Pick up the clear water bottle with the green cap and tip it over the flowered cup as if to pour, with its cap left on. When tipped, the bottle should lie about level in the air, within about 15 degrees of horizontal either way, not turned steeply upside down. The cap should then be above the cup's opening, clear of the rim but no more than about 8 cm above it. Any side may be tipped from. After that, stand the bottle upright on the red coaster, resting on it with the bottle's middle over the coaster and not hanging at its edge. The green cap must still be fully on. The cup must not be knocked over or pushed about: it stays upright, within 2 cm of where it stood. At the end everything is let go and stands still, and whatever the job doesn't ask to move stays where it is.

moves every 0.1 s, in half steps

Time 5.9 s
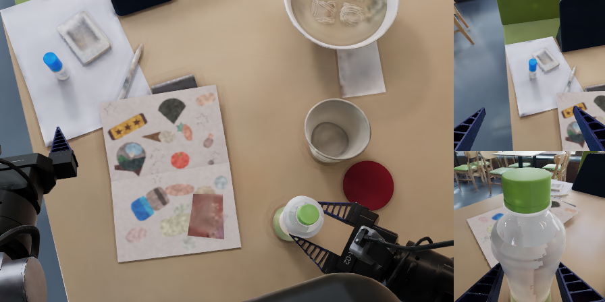C578 R532731272414526544546500589056e630658222 L429701302488558581599500515104e450697197

R500500500500500500484
R500472500
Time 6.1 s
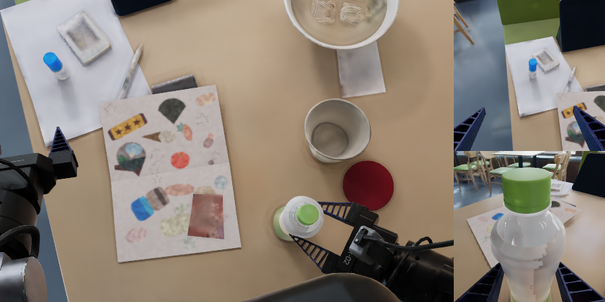C578 R532730272414526544546500589056e631657222 L429701302488558581599500515104e450697197

R500444500
R498416500
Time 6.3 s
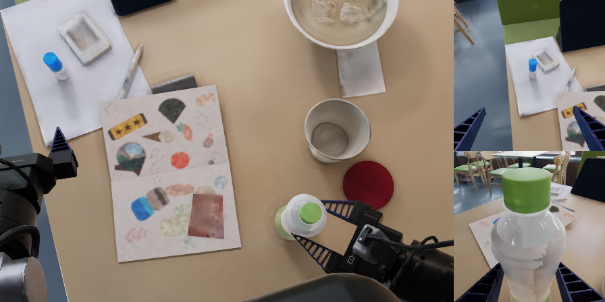C578 R532723272414526544546500589056e632652221 L429701302488558581599500515104e450697197

R498402500
R498438500
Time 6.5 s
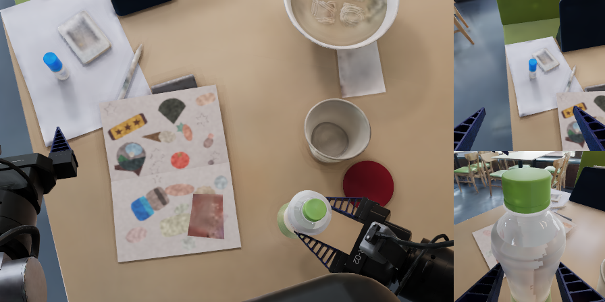C578 R532715272414526544546500589056e634646220 L429701302488558581599500515104e450697197

R498480500
hold
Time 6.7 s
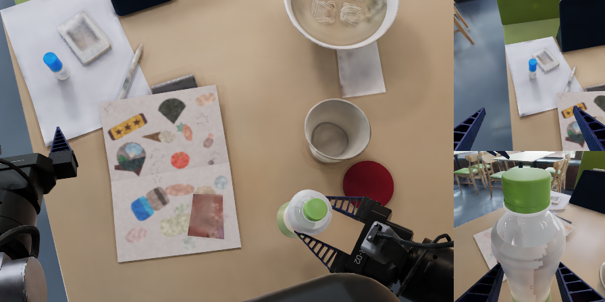C578 R532713272414526544546500589056e635645220 L429701302488558581599500515104e450697197

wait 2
R501488508493504505490
R502476518486510513490
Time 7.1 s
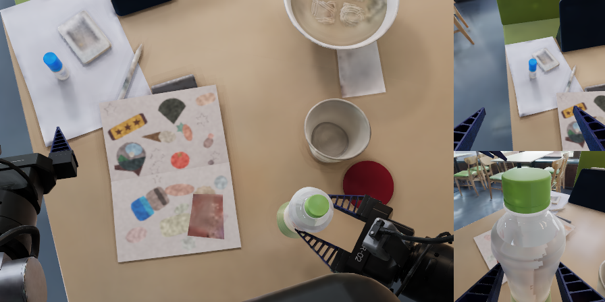C578 R532712274414525545548505588056e635644220 L429701302488558581599500515104e450697197

R501468524480512518490
R503468527475512521490
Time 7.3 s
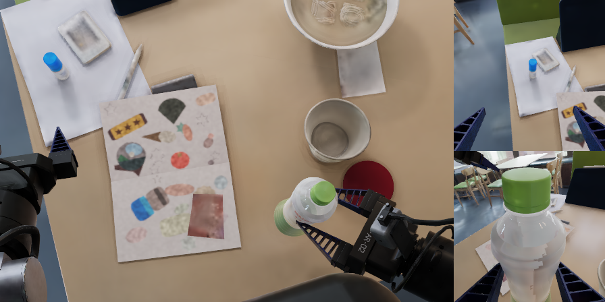C578 R532709276415523548551516584056e635643222 L429701302488558581599500515104e450697197

R503472527475512521490
R503478527475512521490
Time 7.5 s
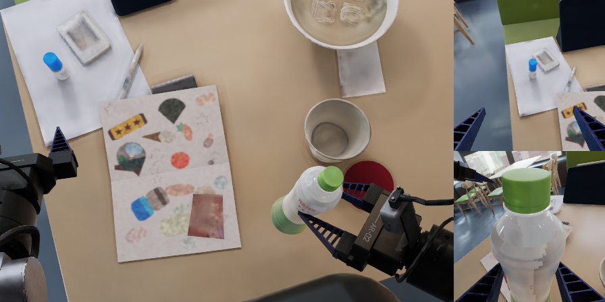C578 R533706279416521550554529579056e636641224 L429701302488558581599500515104e450697197

R501484526473510521490
R503490525472510519490
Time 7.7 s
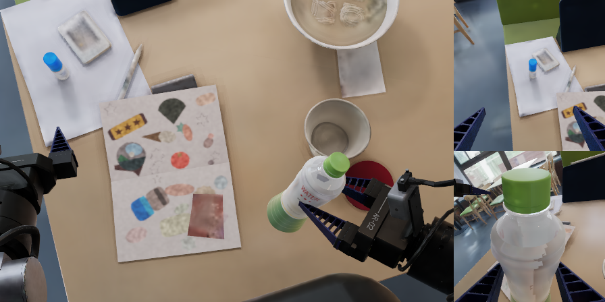C578 R533705282416520551554541573056e636641227 L429701302488558581599500515104e450697197

R503494523472510517490
R502496520472510519490
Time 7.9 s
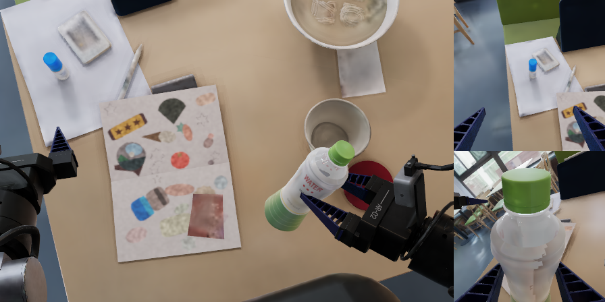C578 R533704284417520552554553566056e636640229 L429701302488558581599500515104e450697197

R502502520472510519490
R504506521472508517490
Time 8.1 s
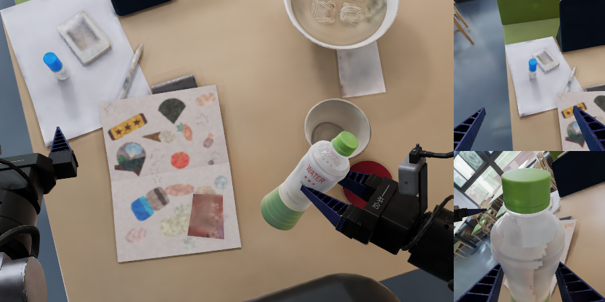C578 R533704286417520553552564557056e636640231 L429701302488558581599500515104e450697197

R504510521470508517490
R504512519470508517490
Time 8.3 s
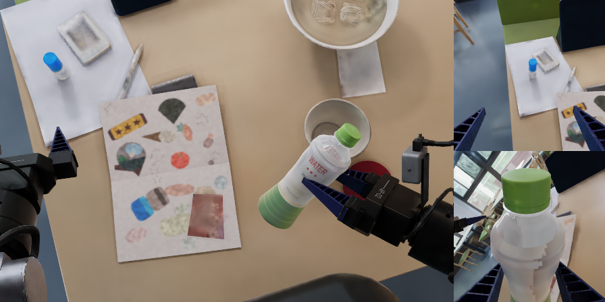C578 R534705288418520553549573547056e636640234 L429701302488558581599500515104e450697197

R502516516470506517490
R502518516470506515490
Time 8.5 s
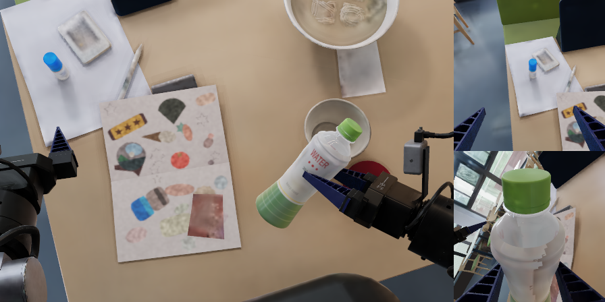C578 R534707289418522553545581537056e635641237 L429701302488558581599500515104e450697197

R502522516470506515490
R502524516468506516490
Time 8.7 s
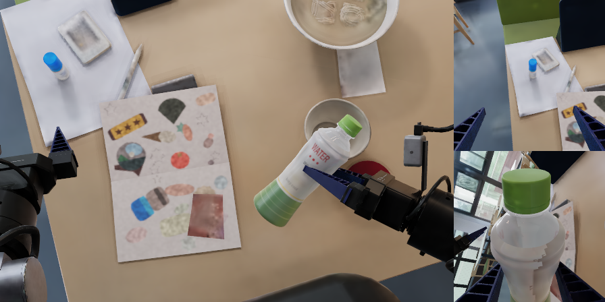C578 R534709291418523552540588525056e635641239 L429701302488558581599500515104e450697197

R502526514470504515490
R503528512470504515490
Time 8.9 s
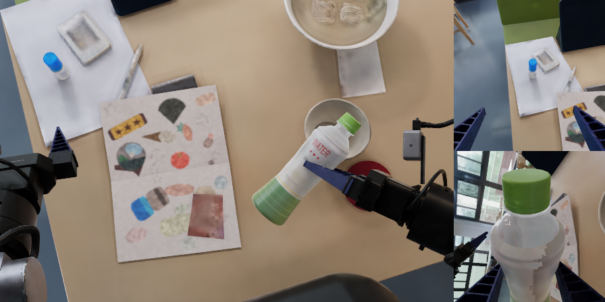C578 R534712292417524551535593513056e634642242 L429701302488558581599500515104e450697197

R503528510472502513490
R501524508477502511490
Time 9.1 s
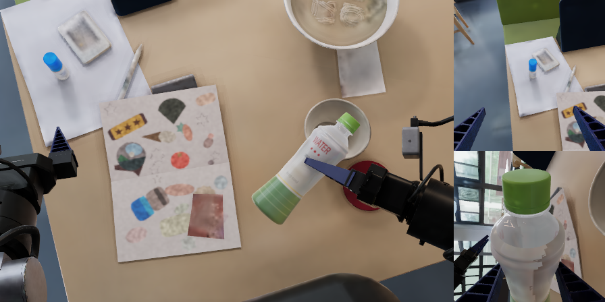C578 R535715293416525549531595503056e633644244 L429701302488558581599500515104e450697197

R501520508481502510490
R500510504491500505490
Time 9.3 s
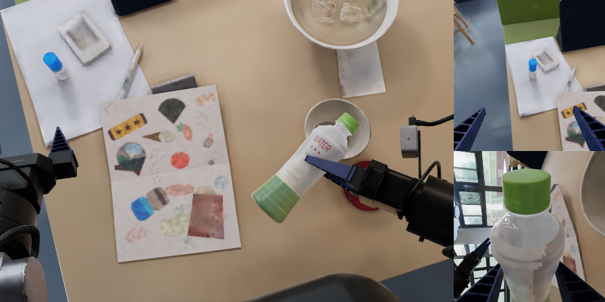C578 R535717294416526548528596497056e632645246 L429701302488558581599500515104e450697197

R500508504494500503490
R500510502489500505490
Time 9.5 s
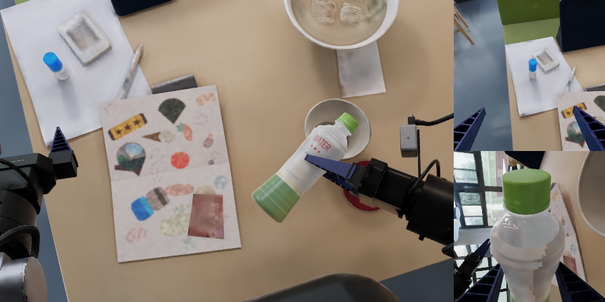C578 R535717294416526547526596494056e632645247 L429701302488558581599500515104e450697197

R500514502487500507490
R500514502487500507490
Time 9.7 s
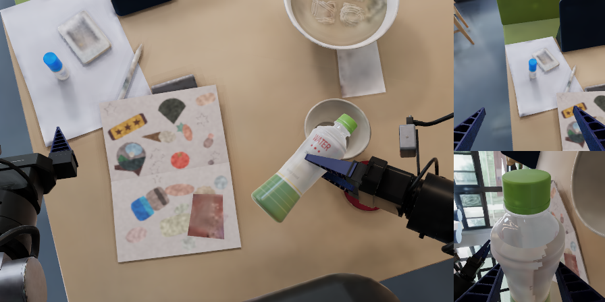C578 R535719294415526546524596489056e632646248 L429701302488558581599500515104e450697197

R500514504489500505490
R498508504494500503490
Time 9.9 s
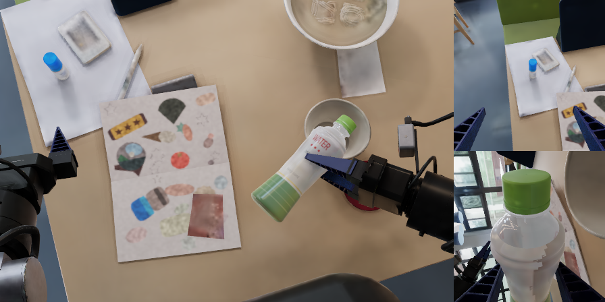C578 R535720294415527545523596485056e631646248 L429701302488558581599500515104e450697197

hold
hold
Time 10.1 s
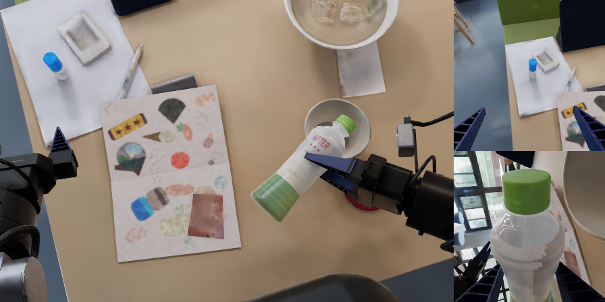C578 R535720294415527545522596485056e631647249 L429701302488558581599500515104e450697197

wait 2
R504492498509500495490
R508484499515500490490
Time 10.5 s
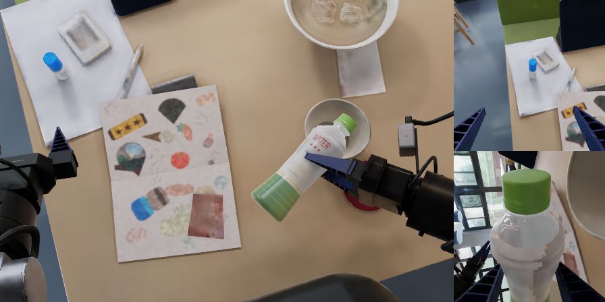C578 R535719295415527546525596489056e632646248 L429701302488558581599500515104e450697197

R513478495522500484490
R515476496526498481490
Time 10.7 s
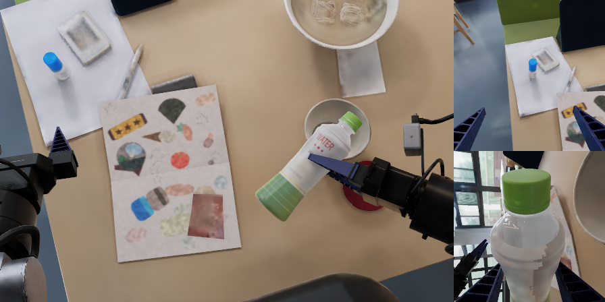C578 R537717294417528548531595499056e633643246 L429701302488558581599500515104e450697197

R517478492526498481490
R517480492528498481490
